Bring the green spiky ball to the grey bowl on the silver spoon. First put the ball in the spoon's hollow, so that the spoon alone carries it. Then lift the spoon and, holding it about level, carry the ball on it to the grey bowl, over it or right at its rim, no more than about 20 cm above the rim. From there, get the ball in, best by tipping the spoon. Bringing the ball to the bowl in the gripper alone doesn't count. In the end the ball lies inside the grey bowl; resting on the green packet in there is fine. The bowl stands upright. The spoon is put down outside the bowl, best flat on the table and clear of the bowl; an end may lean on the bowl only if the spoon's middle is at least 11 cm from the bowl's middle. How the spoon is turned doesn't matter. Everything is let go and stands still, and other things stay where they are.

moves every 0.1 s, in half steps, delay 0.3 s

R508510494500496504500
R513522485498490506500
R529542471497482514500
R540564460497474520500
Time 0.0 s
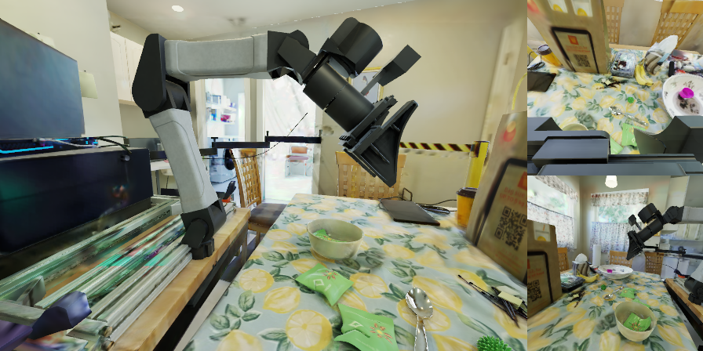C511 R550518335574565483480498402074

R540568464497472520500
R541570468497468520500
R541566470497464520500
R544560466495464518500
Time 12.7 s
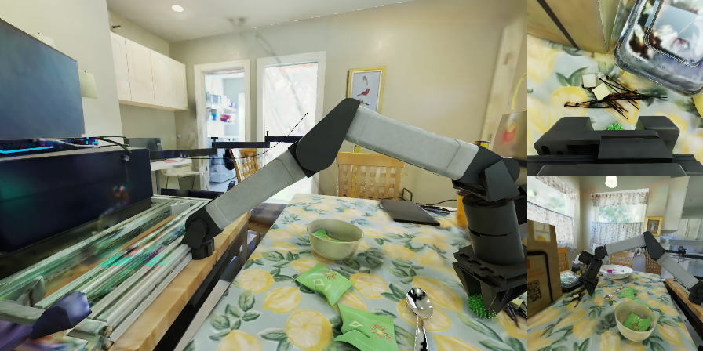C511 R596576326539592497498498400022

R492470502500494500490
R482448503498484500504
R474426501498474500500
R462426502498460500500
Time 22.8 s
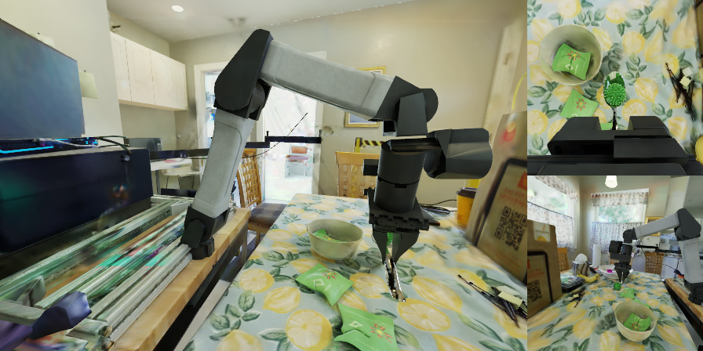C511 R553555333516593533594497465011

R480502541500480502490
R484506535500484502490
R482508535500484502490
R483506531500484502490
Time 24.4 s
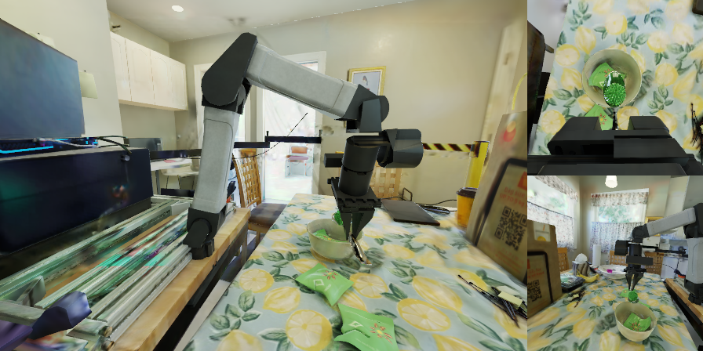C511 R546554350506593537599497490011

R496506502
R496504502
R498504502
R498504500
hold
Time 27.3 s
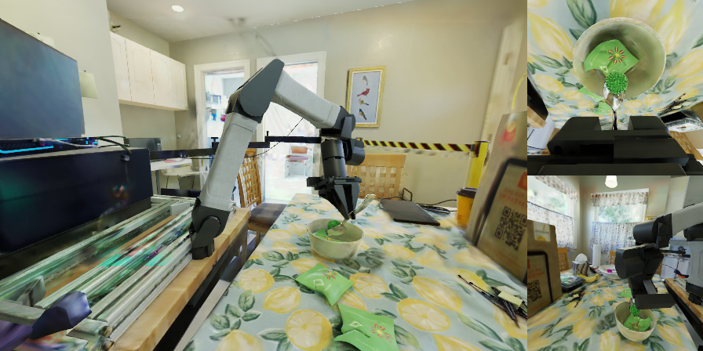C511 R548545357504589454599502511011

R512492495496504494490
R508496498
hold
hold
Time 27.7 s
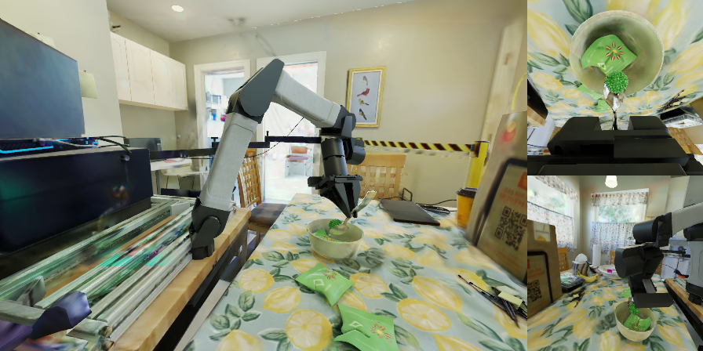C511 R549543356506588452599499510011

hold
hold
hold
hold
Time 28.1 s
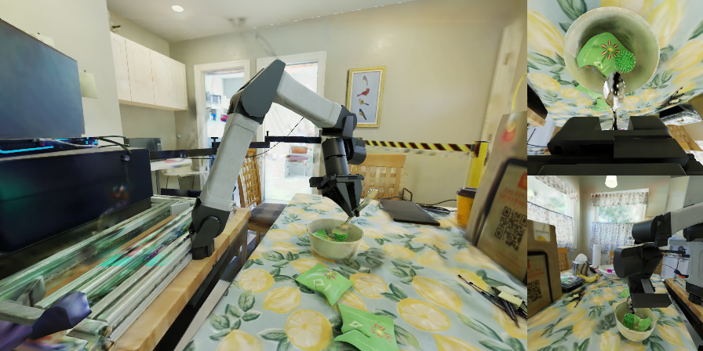C511 R550543356506587451600499510011

hold
R498500494506502500490
R497498488510506498490
R493496476524514495490
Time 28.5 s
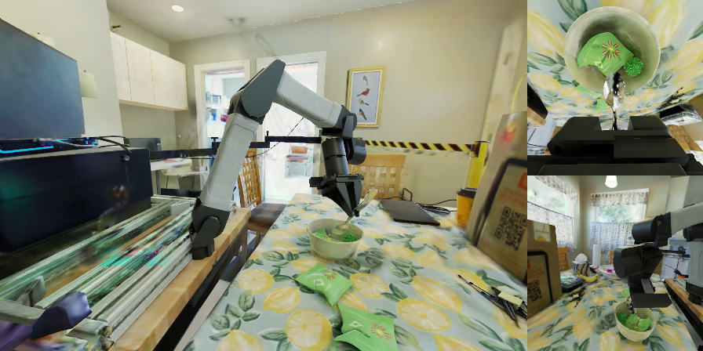C511 R550543356506587451600499510011

R490492466536522490490
R486486463543526486490
R484480467547526484490
R487488469549524484490
R491500468551522486490
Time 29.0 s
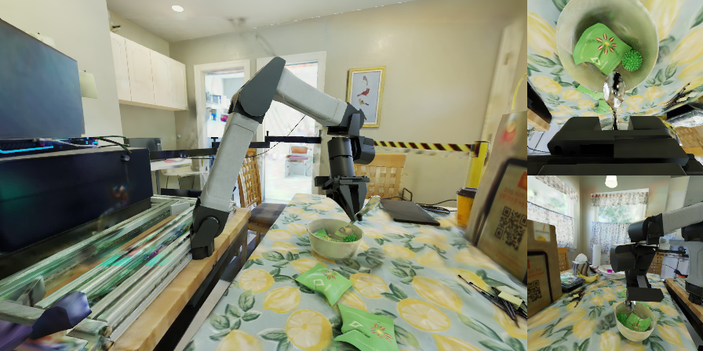C511 R549543349502592460600496497011

R504520462551522486490
R516532455551522486490
R528540453551520484490
R534544452549518482490
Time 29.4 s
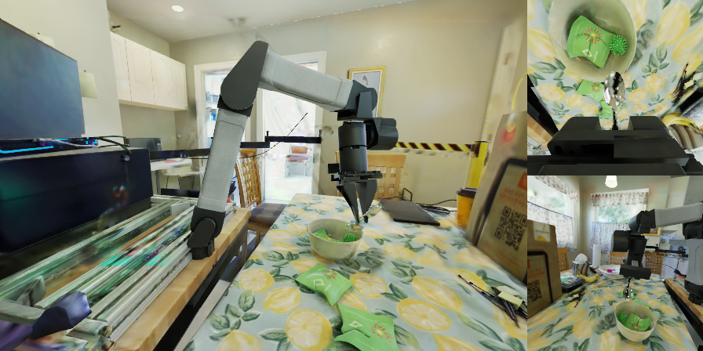C511 R547542340503598480597492478011

R531538477537508486490
R535542476537508486490
R541544472541510484490
R537532480535508484490
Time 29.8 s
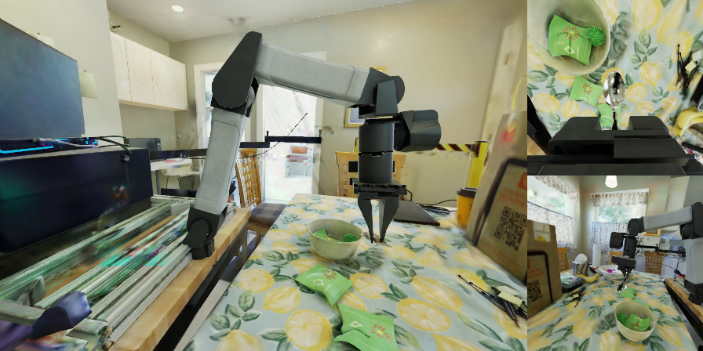C511 R549547328508600498591492460011

R540536466531510483490
R545540470531510481490
R547536478527506483490
R545550476525506483490
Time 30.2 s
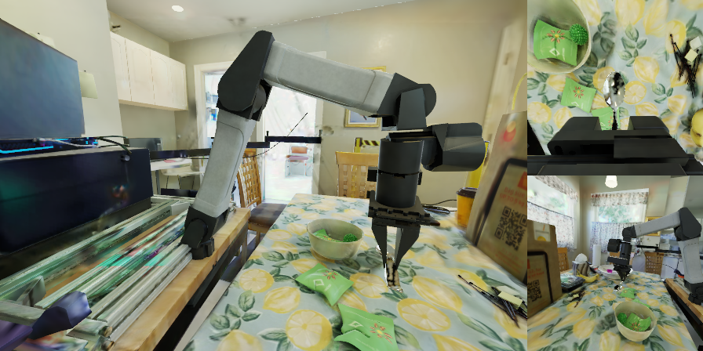C511 R551554322511599513587497450011

R543554478521504485490
R541556482517502483490
R537546488515500485490
R534538492511500485490
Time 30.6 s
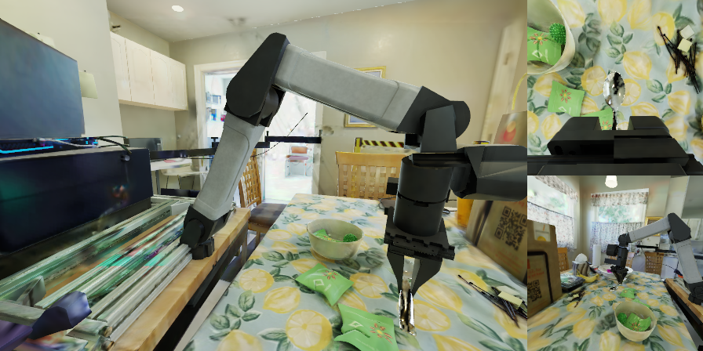C511 R555562317516596523583500444011

R526532497509498488490
R522530499507498488490
R516528501506498490490
R510528502506498492490
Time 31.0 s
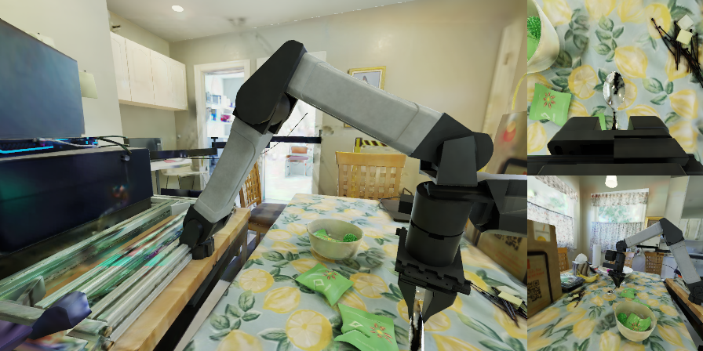C511 R558570315519594527582500442011

R506528504506498496490
R502530506508496496490
R500532506508496498490
R500530508506498496490
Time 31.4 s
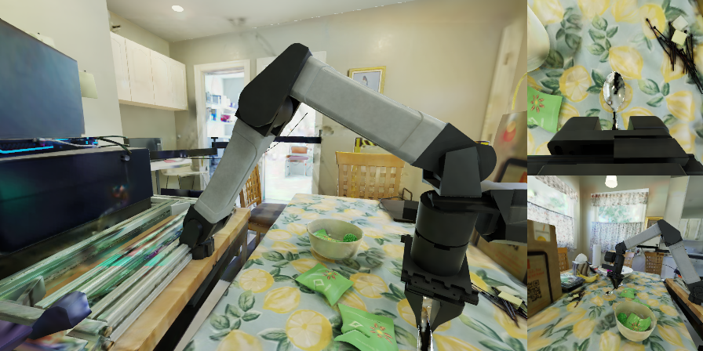C511 R560572314521594527581498442011

R498526508506498496490
R498520508506498496490
R500512508506498498490
R500510508506498496490
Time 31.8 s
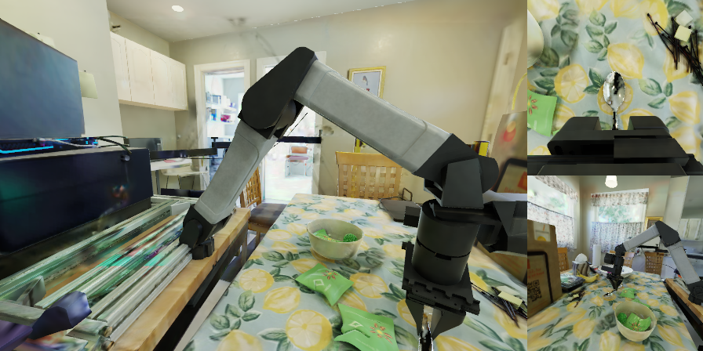C511 R560575314521594527582498442011

R500510508506498498490
R500510508506498498490
R498508506506498498490
R498508506
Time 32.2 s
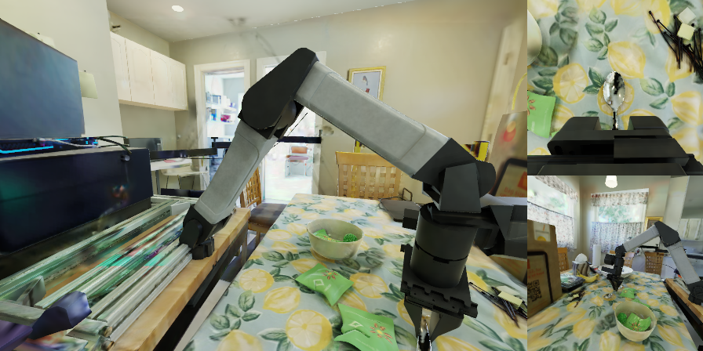C511 R560576314522594528582498442011

R498506502
hold
hold
hold
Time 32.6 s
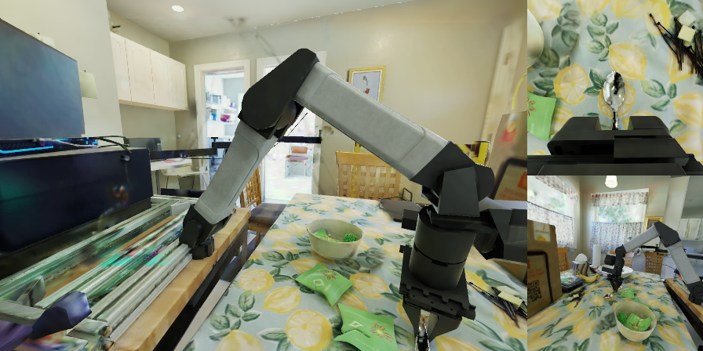C511 R560577315522593530582499442011

hold
R500498500498500500528
R498498500498500500528
R498500500498500500526
hold
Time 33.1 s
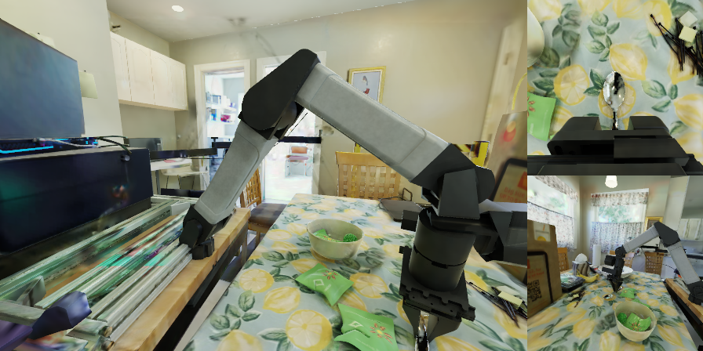C511 R560577315523593530582499443012

hold
R500496498
R500496498
R498476496
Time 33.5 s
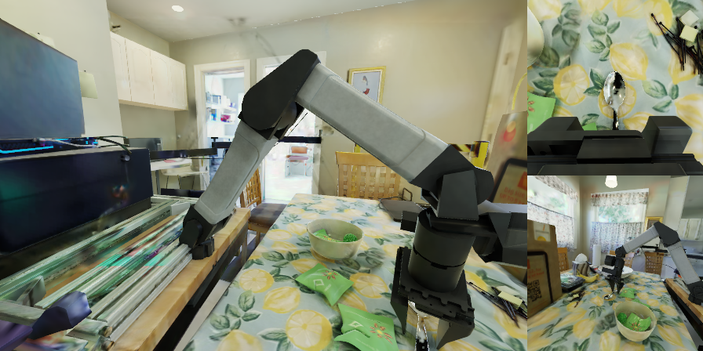C511 R560577315522593530582499443039

R496456492
R491428486
R491400478
R495390474496500494505
R493394478496500494505
R491424488
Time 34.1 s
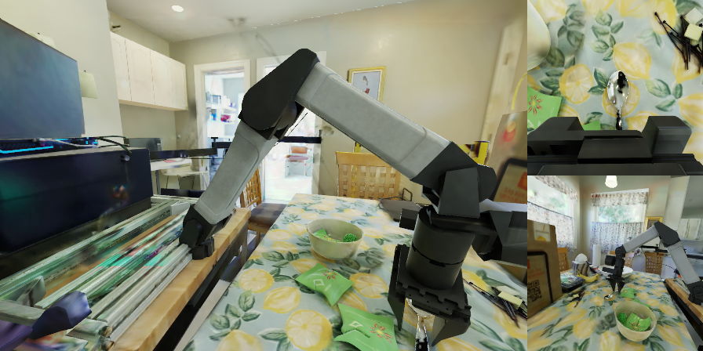C511 R559574314520593532582502443039

R490454496
R492472500
R496476498
R500474496
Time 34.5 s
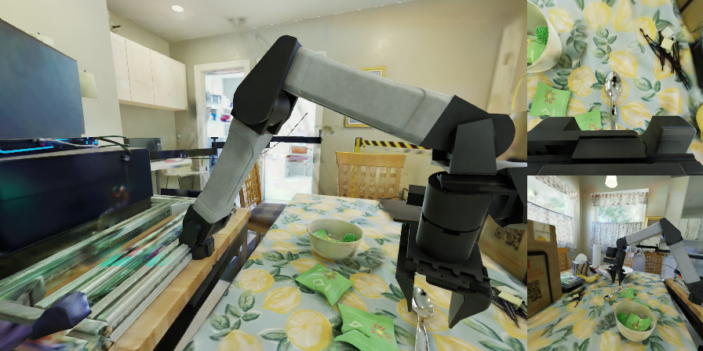C511 R558564312522593531582499443043

R502474494
R504476494
R506478494496500494500
R504484494
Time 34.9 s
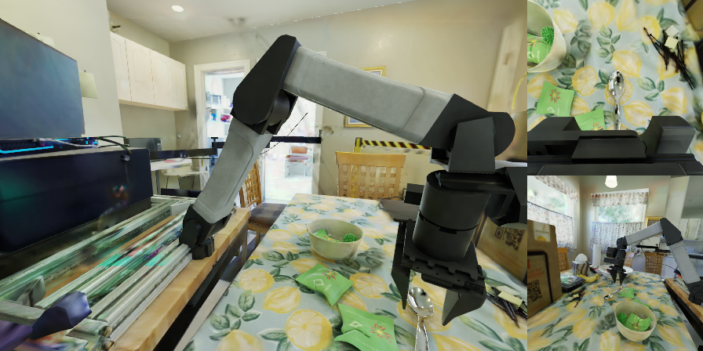C511 R557564312520593531582502443043

R502492496
hold
R500504498
R502504500
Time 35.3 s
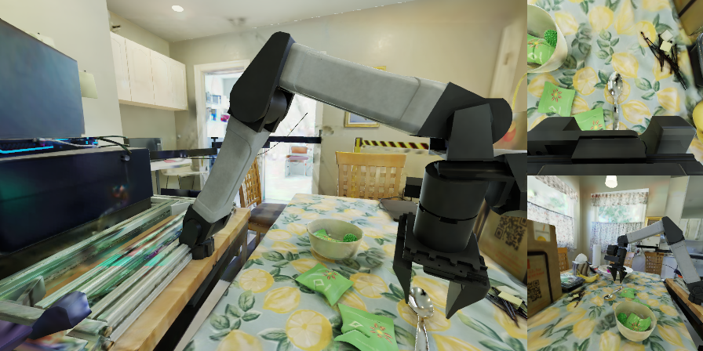C511 R558560312523593530582498443043

R502504500
R502504500
R500504500
R500504500
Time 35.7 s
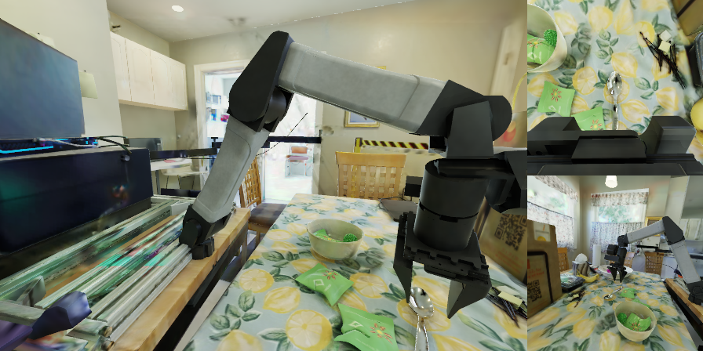C511 R558560312523593529582498443043

R500504500
R500504500
R500504500
R502504500
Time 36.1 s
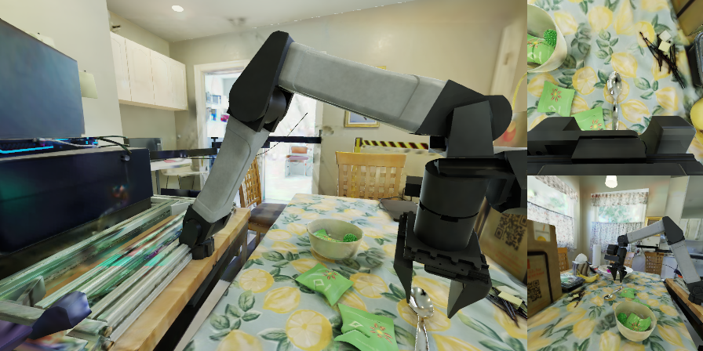C511 R558560311523593529582498443043

R500504500
R500504500
R500504500
hold
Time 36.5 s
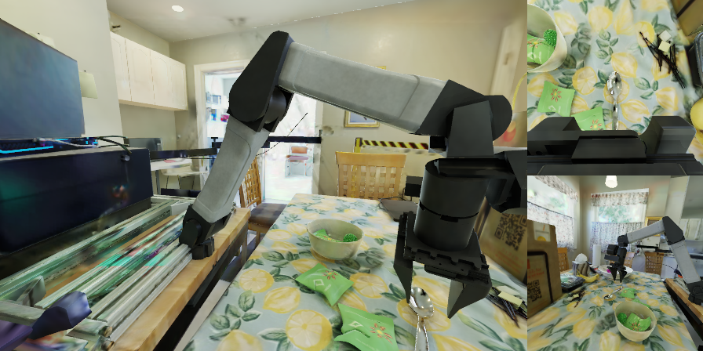C511 R558560311523593529582498443043

done
